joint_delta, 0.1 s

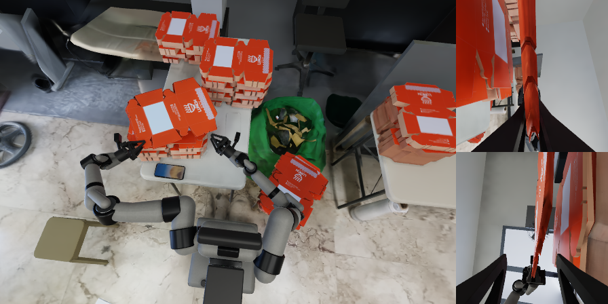R joints -18 26 -45 -112 117 6 -3, 482 125 248, 55 82 15, 11 10 -99, 52. L joints -9 94 -15 -73 114 64 -79, 406 454 267, 66 -75 2, -8 -5 100, 11. Camera -35 14 1244, 41 2 -91, 10 -99 2

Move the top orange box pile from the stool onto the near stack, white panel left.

R498510506506517496527499 L500500500500500500500489
